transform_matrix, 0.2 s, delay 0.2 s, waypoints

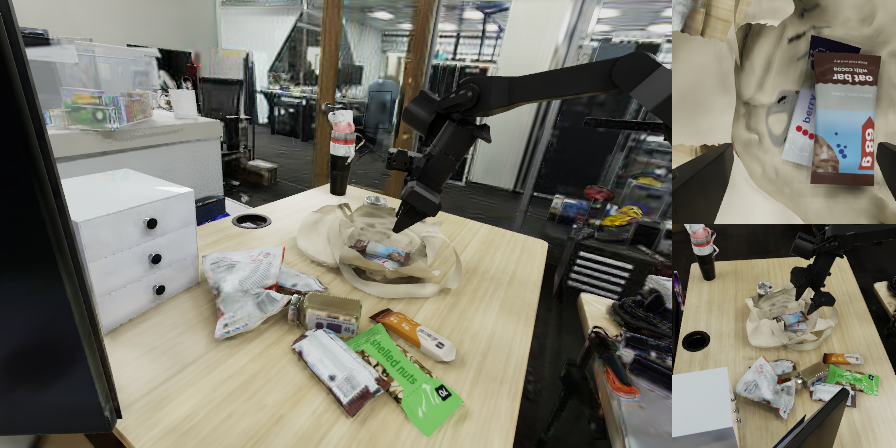R 483 -156 110, 38 12 -92, 23 -97 -3, 74. Camera 348 433 343, 38 -84 -39, -89 -45 10
matrix: 0.899 0.227 0.375 0.483 0.198 -0.973 0.116 -0.156 0.392 -0.030 -0.920 0.110; gripper: 0.074

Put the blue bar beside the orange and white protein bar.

matrix: 0.893 0.251 0.373 0.493 0.219 -0.967 0.127 -0.178 0.393 -0.032 -0.919 0.093; gripper: 0.075
